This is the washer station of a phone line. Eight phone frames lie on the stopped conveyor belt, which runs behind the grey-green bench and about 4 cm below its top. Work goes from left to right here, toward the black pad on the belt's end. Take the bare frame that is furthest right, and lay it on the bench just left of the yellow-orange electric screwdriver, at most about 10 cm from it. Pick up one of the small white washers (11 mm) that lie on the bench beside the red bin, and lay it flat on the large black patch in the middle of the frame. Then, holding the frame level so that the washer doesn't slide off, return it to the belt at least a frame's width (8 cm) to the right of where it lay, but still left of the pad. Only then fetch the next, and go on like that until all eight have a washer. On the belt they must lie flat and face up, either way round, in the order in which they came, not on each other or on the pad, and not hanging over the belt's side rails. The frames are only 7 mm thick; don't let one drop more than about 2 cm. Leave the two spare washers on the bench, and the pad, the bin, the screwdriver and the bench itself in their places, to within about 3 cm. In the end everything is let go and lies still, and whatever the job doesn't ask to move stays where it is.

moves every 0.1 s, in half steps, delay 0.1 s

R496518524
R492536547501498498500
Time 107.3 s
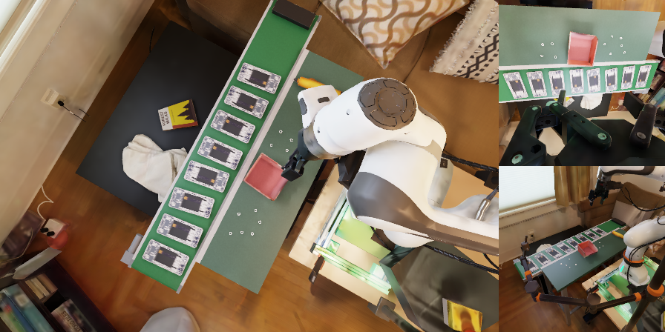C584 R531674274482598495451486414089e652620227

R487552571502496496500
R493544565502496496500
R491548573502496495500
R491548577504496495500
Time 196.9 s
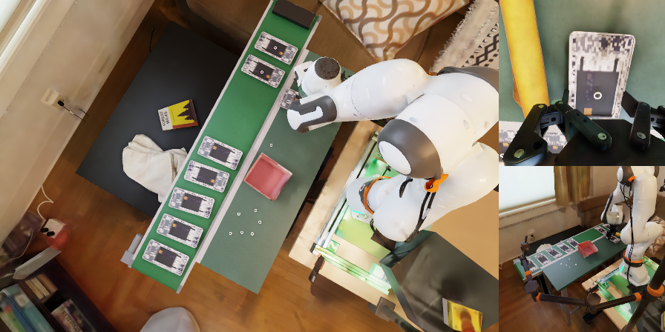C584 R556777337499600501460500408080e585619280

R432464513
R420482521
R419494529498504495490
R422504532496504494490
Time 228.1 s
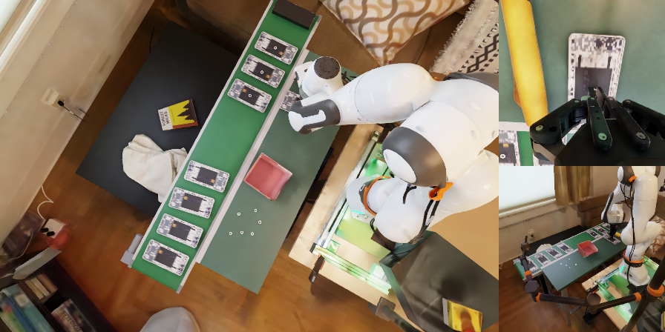C584 R557775335501600499459500409009e586617277

R497502507
R495500506
R495500506501500503540
R495500506501500503540
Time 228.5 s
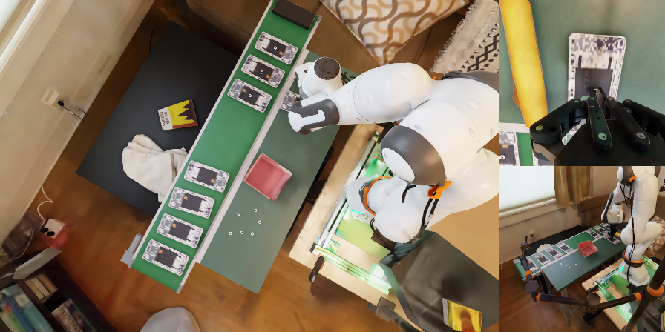C584 R557776335501600500460500409009e585617277

R498500505499500502540
R498500504499500502540
R499502502500500500540
R500504500500500500540
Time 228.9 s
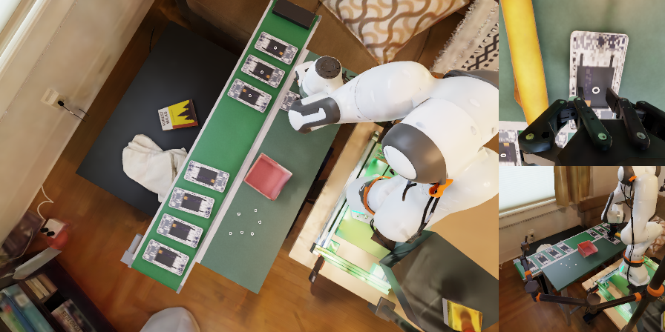C584 R556776336500600500459500409046e586617278

R498506499500500500538
R498506499500500500529
R500510500500500500519
R500512500500500500509
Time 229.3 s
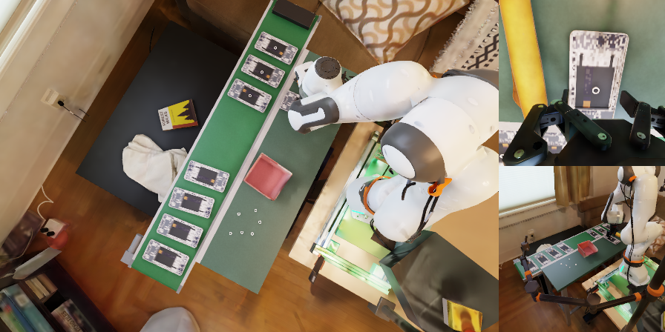C584 R556777335500600500459500409085e586618279

R502514501
R504514500
R504510502
R502506501
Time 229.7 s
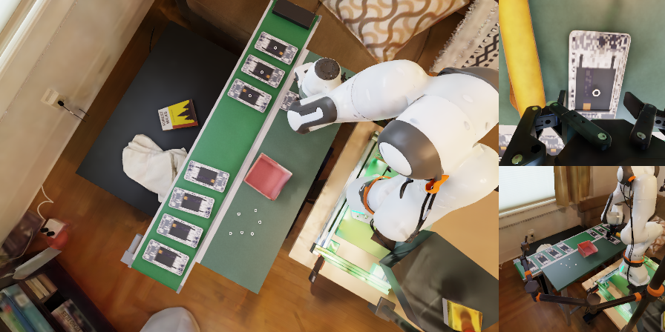C584 R556778335500600500459500409089e585619280

hold
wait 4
R502504501
R503508499
R503512499
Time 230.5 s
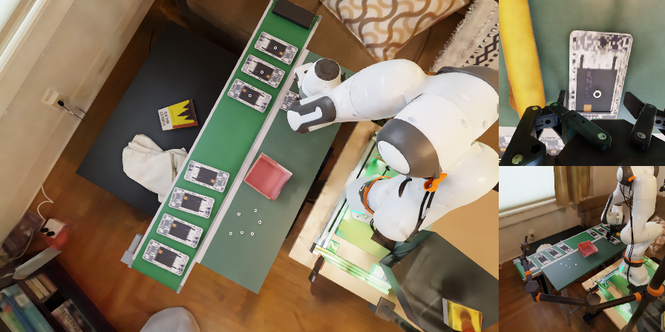C584 R557779335500600500459500409089e584619280

R503514499
R501510498
R500508500
hold
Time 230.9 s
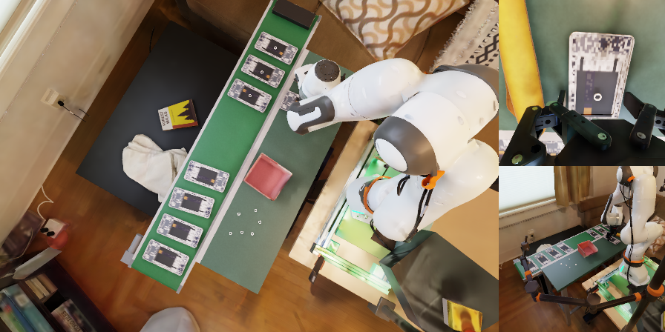C584 R557781335500600500459500409089e584620282

hold
hold
R500500500500500500460
R500498500500500500460
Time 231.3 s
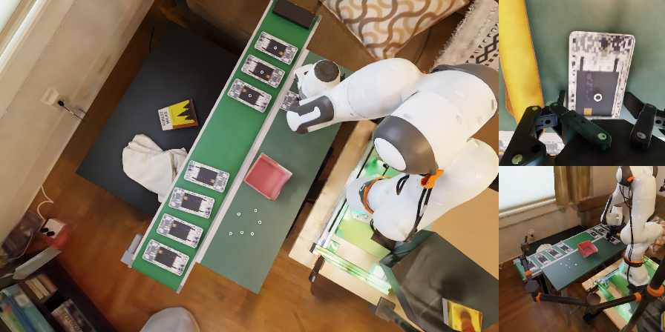C584 R557781335500600500459500409088e584620282

R500498500500500500460
R500498500500500500460
R500482500500500500460
R500468500500500500460
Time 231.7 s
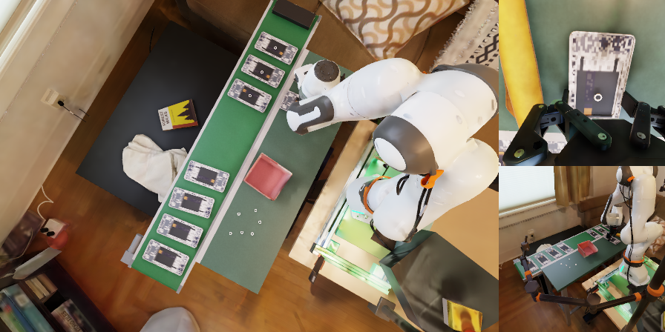C584 R557781335500600500459500409080e584620282

R501450498
R502432496
R475436493
R446446489
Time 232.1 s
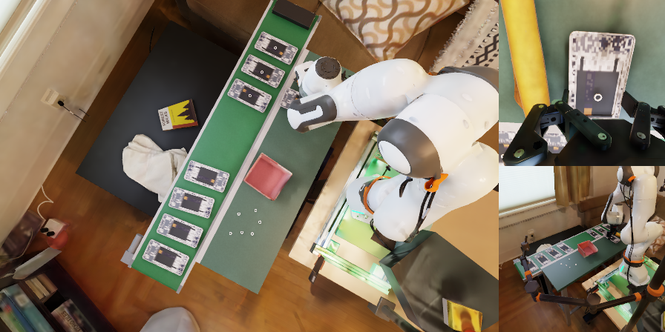C584 R556778337499600501460500408080e585619280

R428460485
R414476487
R410486490498504495490
R413494493498506495490
